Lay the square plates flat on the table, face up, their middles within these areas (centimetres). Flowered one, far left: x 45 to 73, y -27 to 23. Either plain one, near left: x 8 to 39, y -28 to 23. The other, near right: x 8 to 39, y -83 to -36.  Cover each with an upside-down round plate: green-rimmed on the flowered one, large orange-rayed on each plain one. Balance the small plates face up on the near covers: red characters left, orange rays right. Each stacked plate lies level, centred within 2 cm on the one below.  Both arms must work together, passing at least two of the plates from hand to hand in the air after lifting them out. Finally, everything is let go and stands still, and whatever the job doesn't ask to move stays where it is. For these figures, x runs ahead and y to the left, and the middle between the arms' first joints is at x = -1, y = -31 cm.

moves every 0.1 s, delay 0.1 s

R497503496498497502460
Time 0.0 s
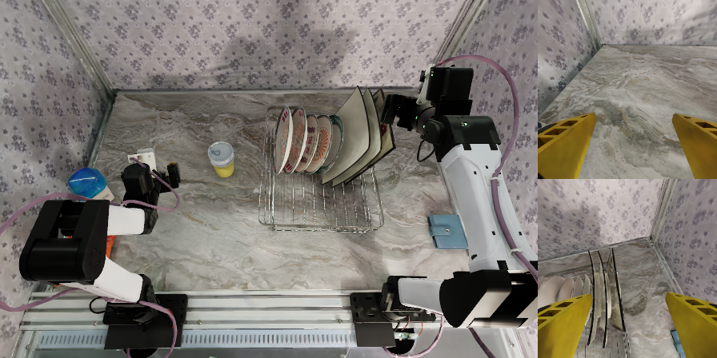C560 R582638376514564576598503480084 L414697378484544588599503516093

R495506492495495504460
R493509486492491508460
R492509480489489510471
R491507477488487512481
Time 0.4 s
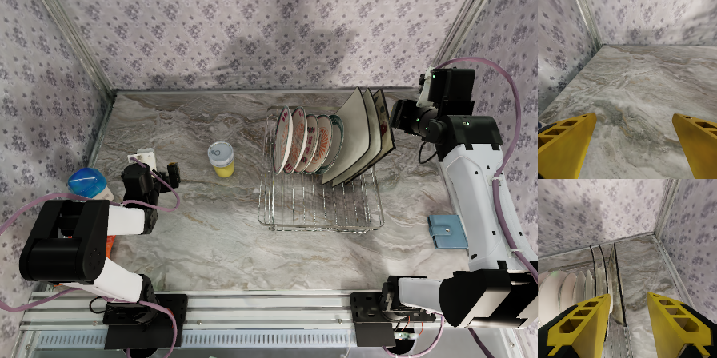C560 R582642373505571571598509485029 L414697378484544588599503516093

R489502477489486513495
R489497480492486512500
R490498483493487511500
R491499486494488510500
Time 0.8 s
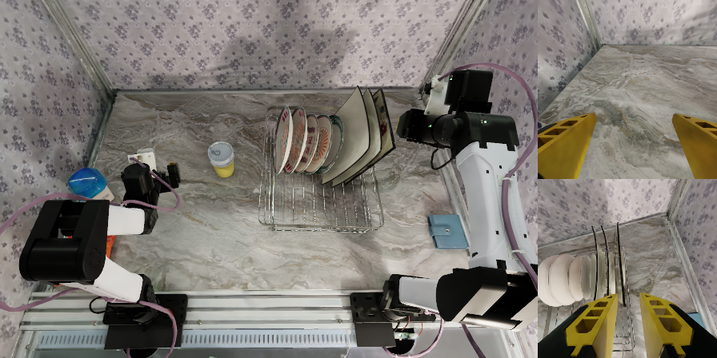C560 R581644368492576564598518492027 L414697378484544588599503516093

R492498488495489509500
R493496491497491507500
R494496495498493506500
R496497498498495505500
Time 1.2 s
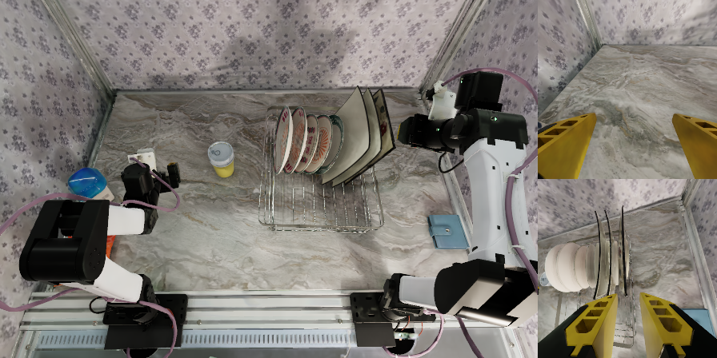C560 R581646365482579559597525497027 L414697378484544588599503516093

R498498501498496504500
R498496501499497503500
R498493500501497502500
R498490500502497502500
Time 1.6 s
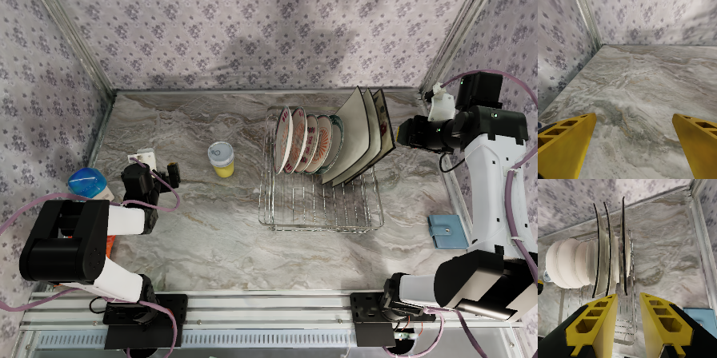C560 R580648365479580556596527497027 L414697378484544588599503516093

R498490500502498501500
R498490500
R498490500
R498492500
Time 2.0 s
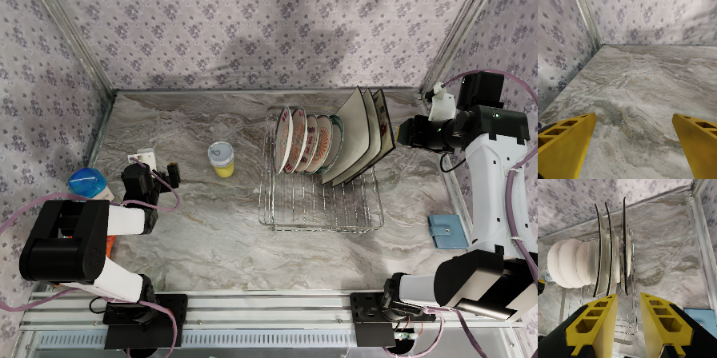C560 R580647365478579557596528498027 L414697378484544588599503516093

R499496500
hold
hold
hold
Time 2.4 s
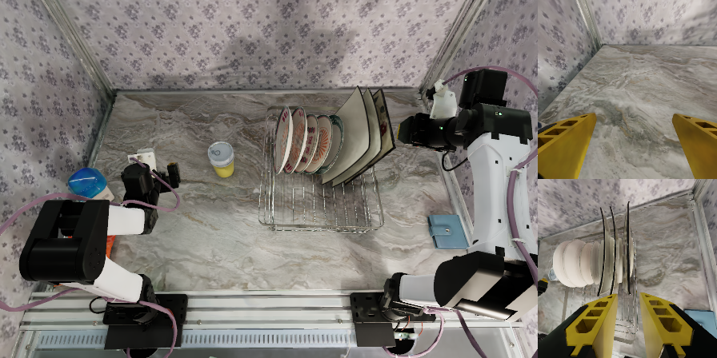C560 R580646365477579557596528500027 L414697378484544588599503516093

hold
R499506501504501502500 L504500500499500496460
R498513502507503503500 L508500499499501492460
R497519506506503503500 L515497500499501486467
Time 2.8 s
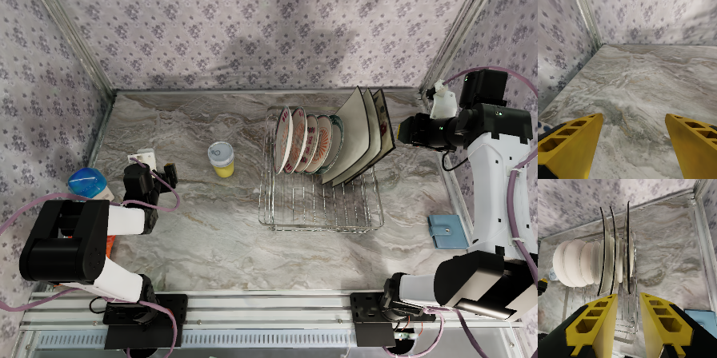C560 R580648365476579557596529500027 L414699377484546588599502517055

R496517511506503501500 L520490502500501482488
R494512519507502500500 L528479504502502477493
R493515522506502500500 L533469507504503473500
R493518520504502500500 L536464508504503471500
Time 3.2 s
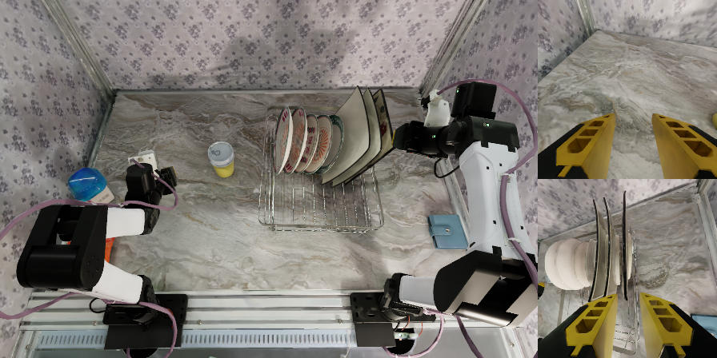C560 R579653367475577559595531500027 L420698376493550586597485517043

R495519519503502500500 L537464507503503469500
R498519515501503499500 L538464505501503469500
R498517512501503499500 L537464503501503469500
R499513509501503499500 L537461502500503469500
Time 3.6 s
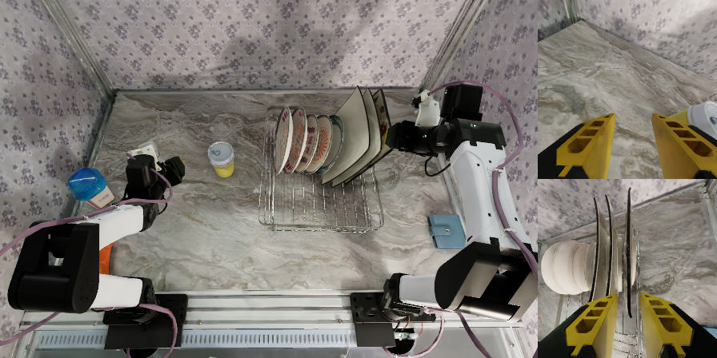C560 R577657371474576559595532501027 L431689377510548587588455515043

R501511506501503499500 L537460502500503469500
R502510505500503498500 L537457501500504469500
R502510504500503498500 L537455501500504469500
R501510504500503498489 L537453499500504469500
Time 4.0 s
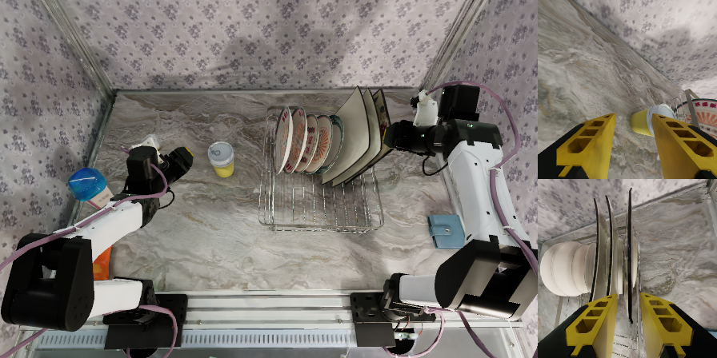C560 R577657371474576560595532501027 L440681377523546586575435515043

R499509504500503499489 L537451499500504469500
R499507503500502499479 L536448498499504469500
R500503503501502499484 L534446497499504469500
R501502502501502499493 L534444496499504469500
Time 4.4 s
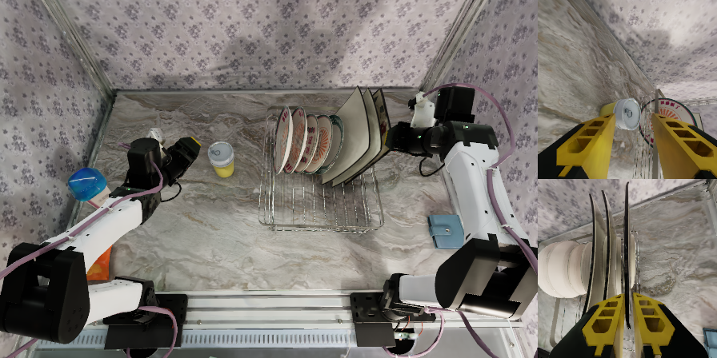C560 R576659372475576560595531500008 L451670377538539584551416516043

R501502502501502500493 L533443494499504469500
R500498502500502498494 L533443494499505469500
R500495501499502497494 L532441493499505469500
R499494501499502497494 L523452495500504477500
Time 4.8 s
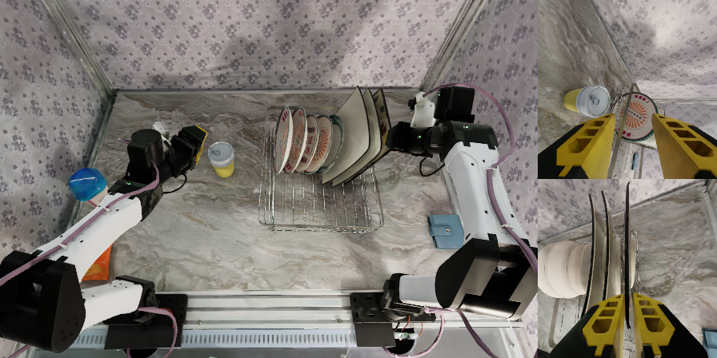C560 R576659372476577560595530500008 L459661376549532581530406519043

R498487500499501497494 L523450496501504477500
R498481499499501496494 L525446497501504476500
R499481499499501497494 L521450497503504480500
R504473494501501498494 L524449502504505480500
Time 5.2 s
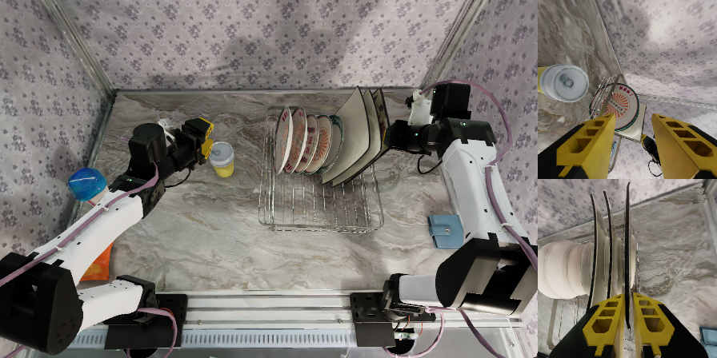C560 R575658372479579558596527499008 L466653375556526579511403524043

R509465490504501499494 L525451506504505480500
R514455484507501499494 L527456511504505482500
R518447479510501499494 L526465515504504485500
R519446478512502499494 L520473514504503488500
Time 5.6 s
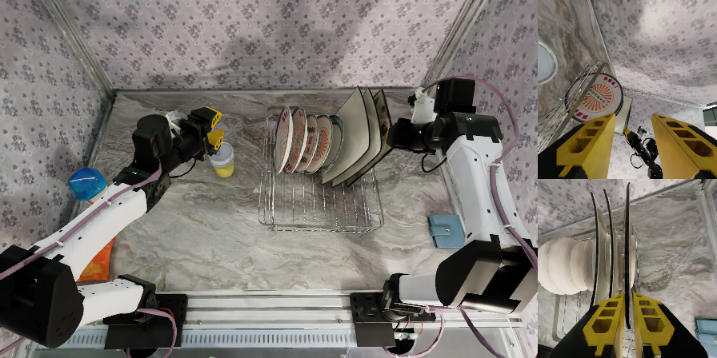C560 R578653368477580556596529498008 L473647378561519577497404526043

R520439474514503498494 L513476510505502492500
R521436472515504497494 L508475505506502494500
R519439475516502496494 L505474503507502496500
R517439476516501496494 L505474502507502497500
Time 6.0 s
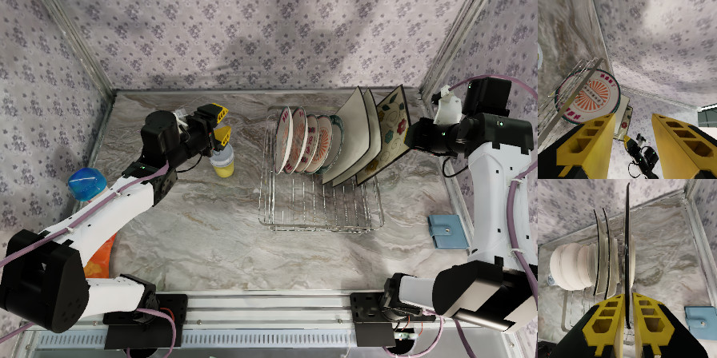C560 R584644361481576562595529493008 L475647380562519576494404528043

R516440477517501496494 L505476502507502497500
R515440478517501495494 L504476502507502497500
R519438482519505491494 L504477502507502497500
R519436485520507489494 L504480501506501498500
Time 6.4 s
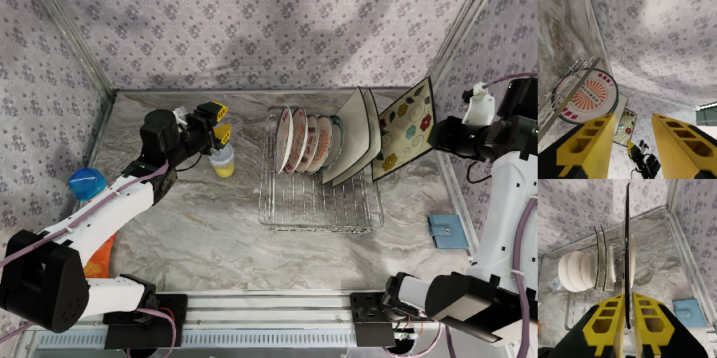C560 R592634355488573568595528487008 L475644380563516576493404526043

R514440489520506489494 L503487501504501498500
R515436493521509490494 L502495500
R516432498523511490494
R515432501523511491494
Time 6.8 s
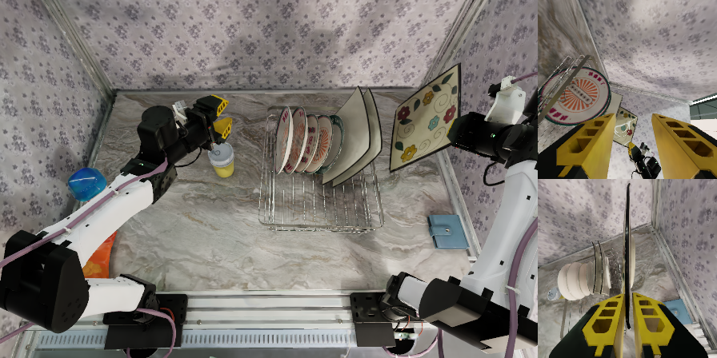C560 R597624353499567575595524480008 L476641380564512576492403522043

R511426506527512493494
R508420511531513495494
R505427510528510494494
R502430508527507493494
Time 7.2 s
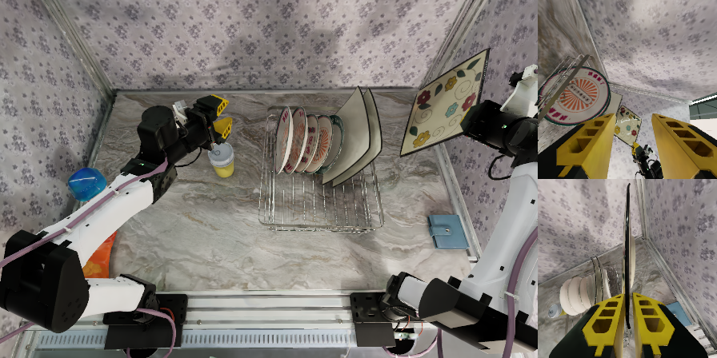C560 R600617355508560580592527470008 L476641380564512576492403522043

R492428512529506497494
R483424517532507501494
R484427514531505500494
R490429509530505499494
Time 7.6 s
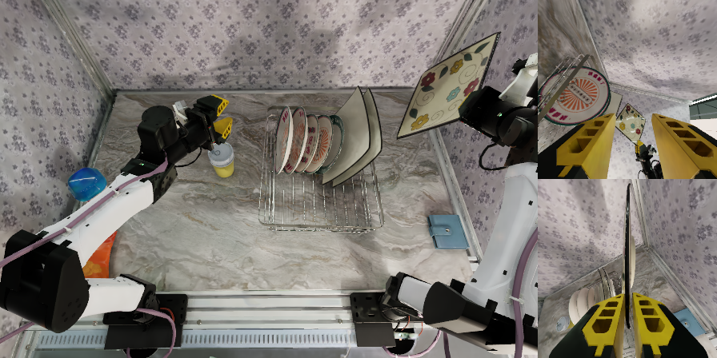C560 R595612360507553585589535471008 L476641380564512576492403522043

R486434509529505502494
R476438512529505505494
R466440514530503508494
R464448514529502510494
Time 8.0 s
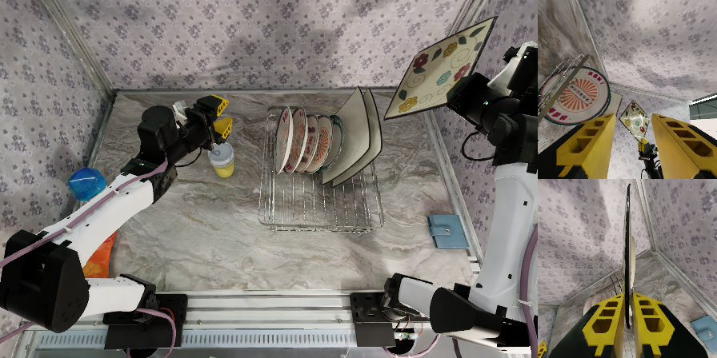C560 R587609364505547588586543472008 L476641380564512576492403522043

R468455512527504511494
R469458512525505512494
R481454508524505510494
R482453507525505510494
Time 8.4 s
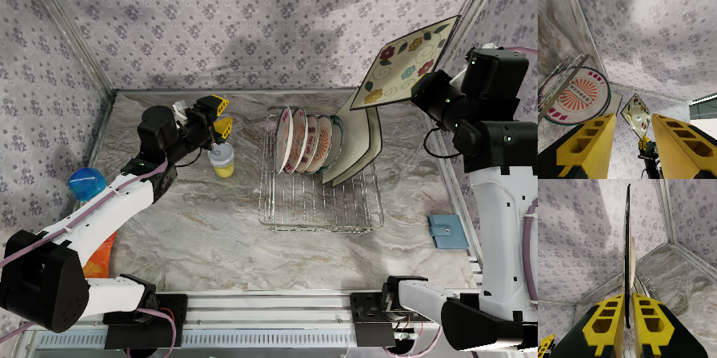C560 R573613369498545590581553476008 L476641380564512576492403522043

R479455508525504511494
R472461510524504512494
R477458506523502511494
R479457506523503512494
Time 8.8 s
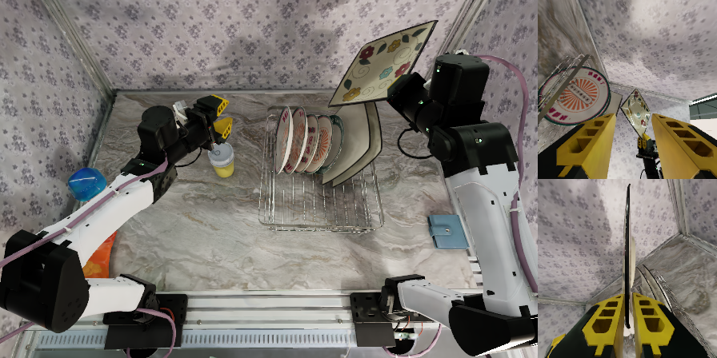C560 R562617372493542590577560478008 L476641380564512576492403522043

R479457508523504513494
R473462510523504515494
R477460508522503513494
R478462509521503514494
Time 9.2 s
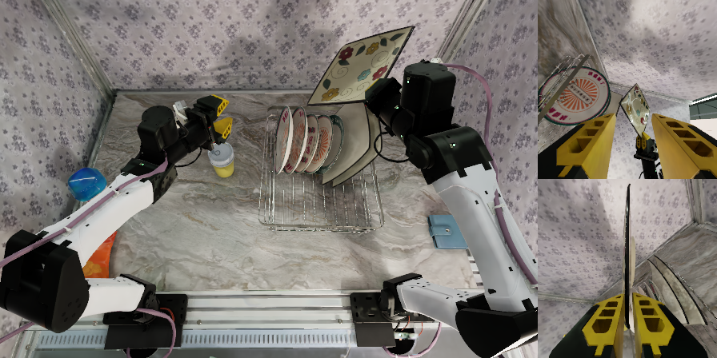C560 R553620373489539591573566480008 L476641380564512576492403522043

R477464511521505515494
R471468513520504517494
R477468512519503515494
R477468512518504516494
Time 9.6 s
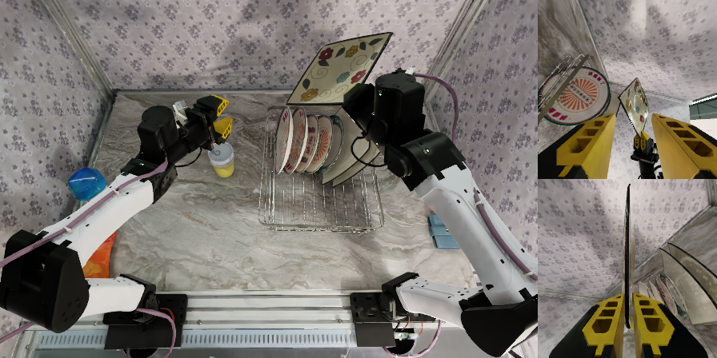C560 R543625375485537592567572482008 L476641380564512576492403522043

R476467511519505517494
R469468512520505519494
R476466510519503517494
R477467511518504518494
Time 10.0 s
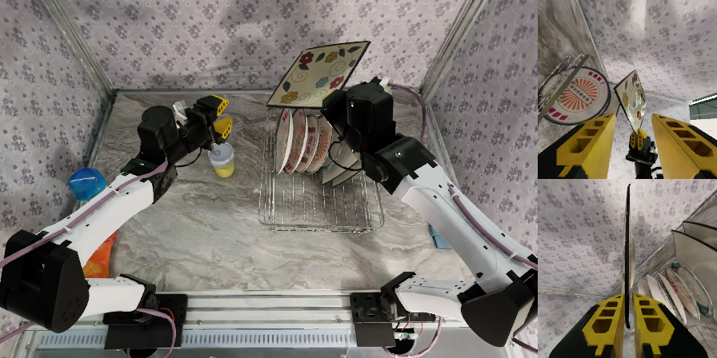C560 R532631376481534592561577484008 L476641380564512576492403522043

R477466510518505519494
R470469511518505521494
R475467508517503519494
R477469508516503518494
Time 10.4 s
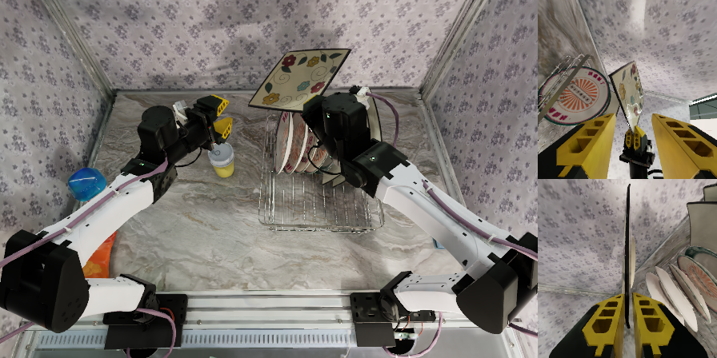C560 R523635378478531592555582486008 L476641380564512576492403522043

R481467508516505518494
R480466508516505518494
R481467507515504518494
R490465506515504516494
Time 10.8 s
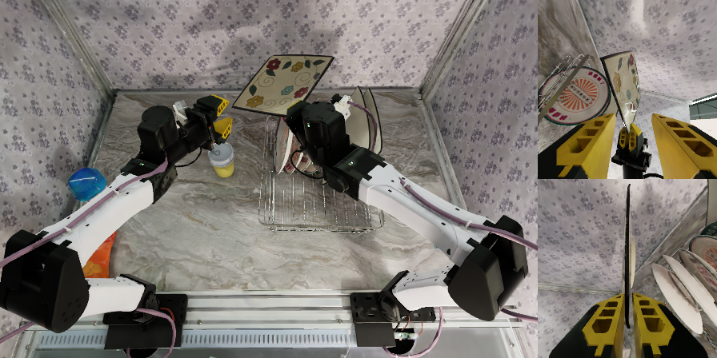C560 R514640378475528593549586487008 L476641380564512576492403522043

R495464506514504514494
R496463506514504513494
R495463505514504512494
R494465504513503511494
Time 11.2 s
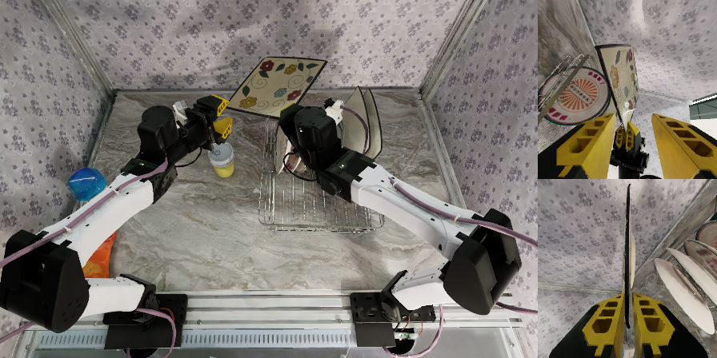C560 R512641379475527593547588487008 L476641380564512576492403522043

R494467504512503511494
R495467504512504511494
R496467505512504511494
R497466505512504510494
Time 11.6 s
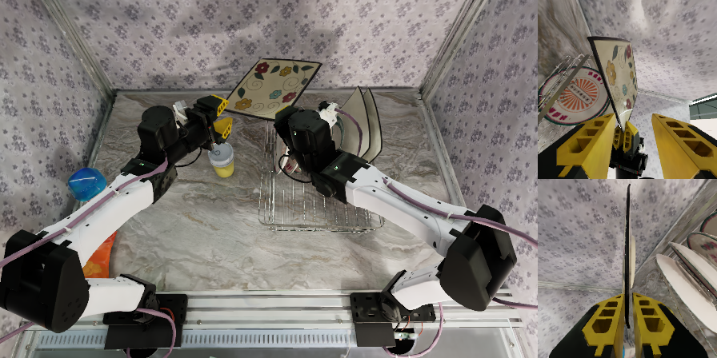C560 R510643378474527593546588487008 L476641380564512576492403522043

R499464505512504510494
R501463505512504510494
R502461505512504510494
R502461505513504510494
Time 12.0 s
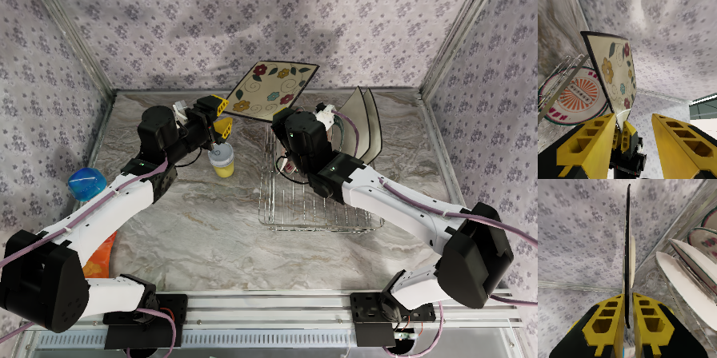C560 R509643379474527593546588487008 L476641380564512576492403522043

R502461505513504510494
R502461505512504510494
R502463504512503510494
R501467503510502509494
R500471502509501508494
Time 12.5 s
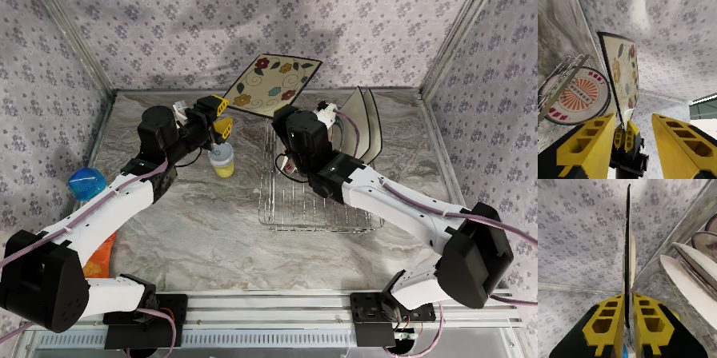C560 R510640380476521595542590491008 L476641380564512576492403522043

R500476501507500506494
R500481500505499504494
R500486499503499503494
R500490498
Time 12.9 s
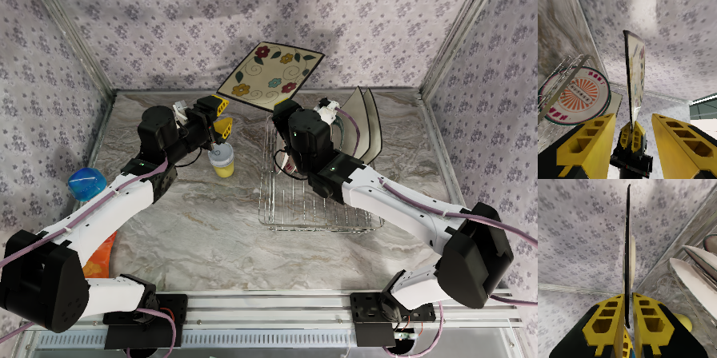C560 R509637380476516596539592494008 L476641380564512576492403522043

R500491498
R501492498
R500493498
R499495499
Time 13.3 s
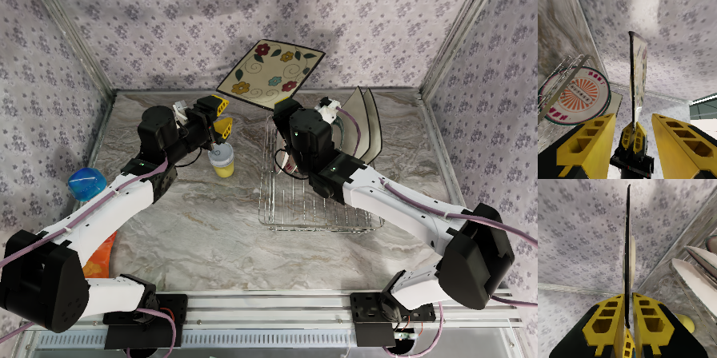C560 R510635380476515596538592495008 L476641380564512576492403522043

R499498500
hold
hold
hold
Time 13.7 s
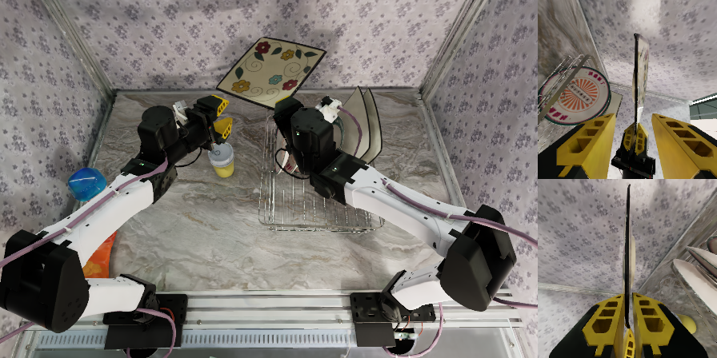C560 R510634380476514596537593496008 L476641380564512576492403522043

hold
R499502500
R499503500
R499503500
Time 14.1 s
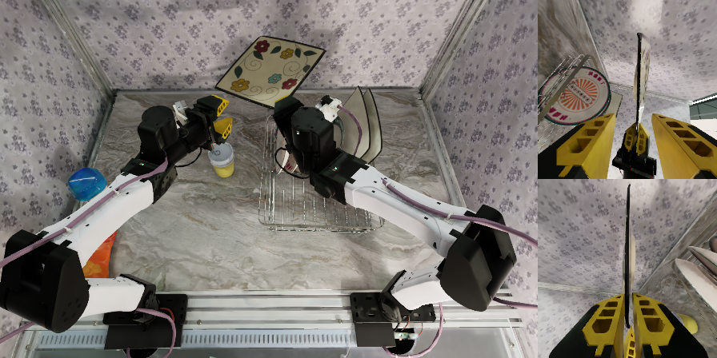C560 R510634380475514596537593496008 L476641380564512576492403522043

R500503500
R500503500
R500503501 L505497509498498501500
R500502501 L509494518497496501500
R500502500 L514492522498496501500
R500502500 L513486522501497499500
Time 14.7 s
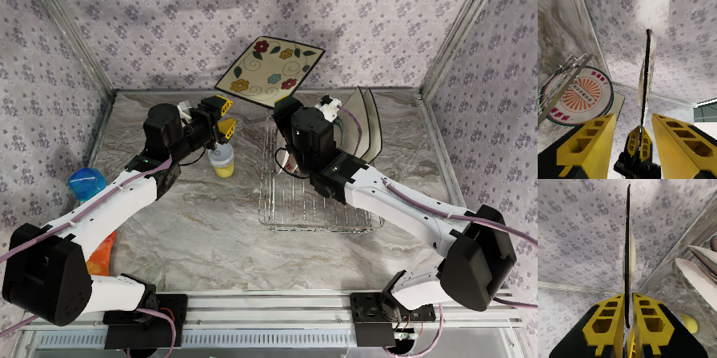C560 R509634380475514596537593496008 L480643384563517576494404526043

R500503500 L510486520503497499500
R500502501 L509487519503498498500
R500502500 L506486514503498498500
R500502500 L506484513504498498500
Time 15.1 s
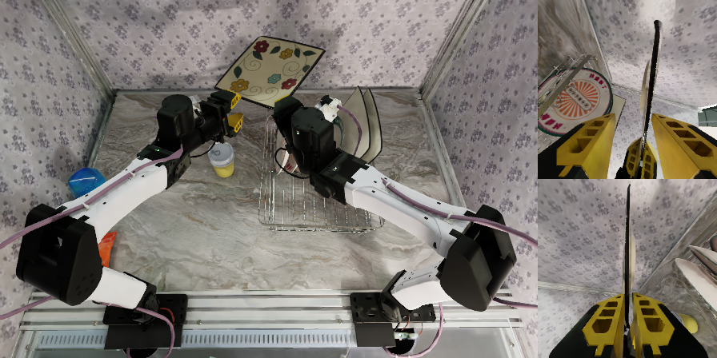C560 R509634380475514596537593496008 L483645388563519576494404528043

R500502500 L506482513505498498500
L506482513505498498500
L505483512505498498500
L505483512505498498500
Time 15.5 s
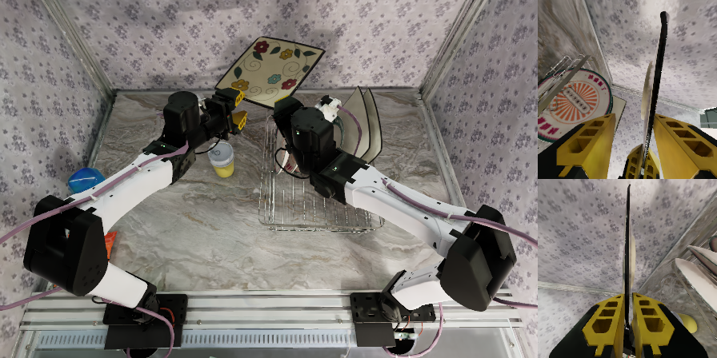C560 R509634380475514596537593496008 L485646390562519576495404529043

L505481512505498497500
L505481512505499497500
L505481511505499497500
L504481509506499498500
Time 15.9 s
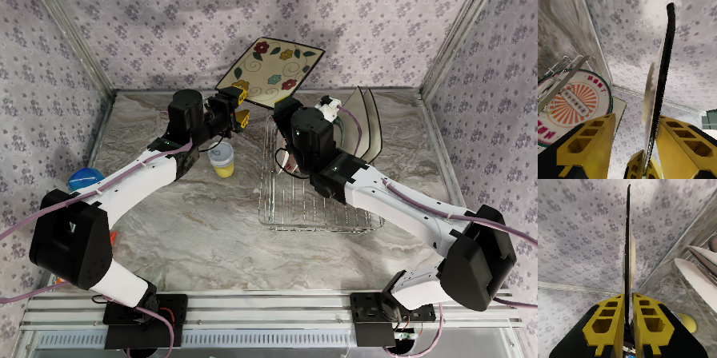C560 R510634380475514596538593496008 L486646392562520576495405529043

L503480508506499498500
L502480506506499497500
L501479506506499497500
L501480506506499498460
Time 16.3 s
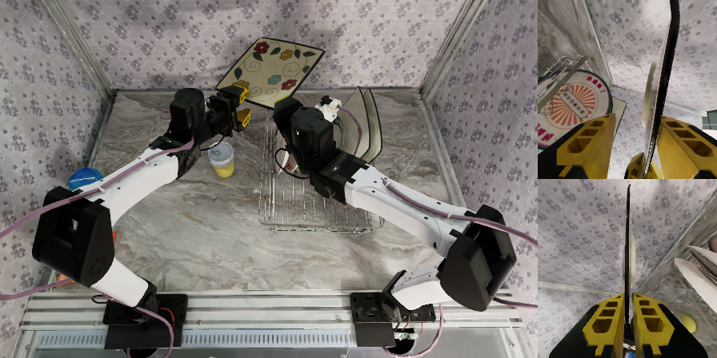C560 R510634380475515596538593496008 L487646393562520576495405529043

L501480506506499498460
R500498501 L501485504504499498479
R500498501 L501494502
L501495501
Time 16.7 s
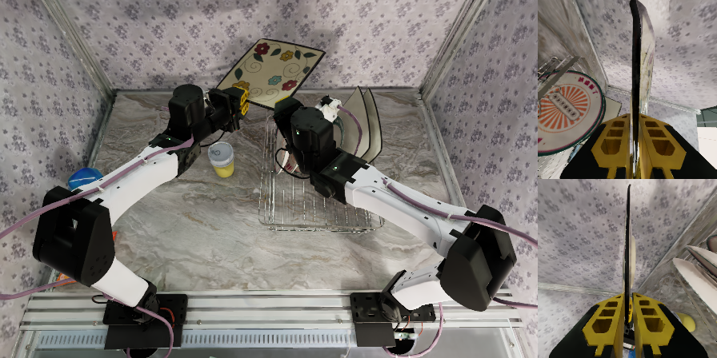C560 R510635380475515596537593495008 L487642394562516577492404526005

L501496501
L501497500
L501498500
L500498500
